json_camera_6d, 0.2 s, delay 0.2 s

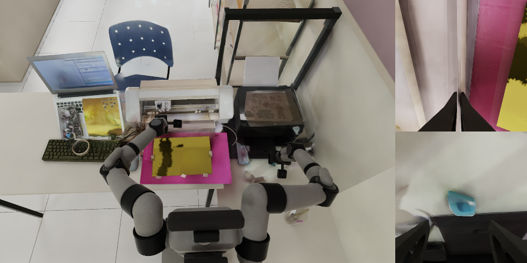R 427 160 1250, -1 32 95, -100 -6 1, 64. L -194 -14 1270, -3 25 97, 5 97 -25, 4. Camera 1206, 2 -51 -86
{"right": {"position": [0.427, 0.160, 1.250], "rotation": [-0.066, 0.945, -0.322, -0.998, -0.064, 0.015], "gripper": 0.064}, "left": {"position": [-0.194, -0.014, 1.270], "rotation": [0.998, -0.041, 0.041, 0.050, 0.967, -0.250], "gripper": 0.004}}

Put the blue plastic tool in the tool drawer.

{"right": {"position": [0.424, 0.163, 1.267], "rotation": [-0.076, 0.946, -0.316, -0.997, -0.074, 0.019], "gripper": 0.058}, "left": {"position": [-0.194, -0.012, 1.270], "rotation": [0.998, -0.039, 0.041, 0.048, 0.963, -0.264], "gripper": 0.000}}
